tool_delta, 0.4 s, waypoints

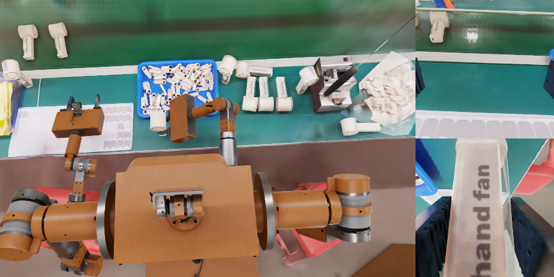R -175 1164 405, -74 67 -4, 7 1 -100, 35. L -459 1108 493, -6 35 94, 100 -3 7, 88. Camera 1253, 0 96 29, 100 0 0

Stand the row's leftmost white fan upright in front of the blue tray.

R511499505501500503488 L498501500500500500500
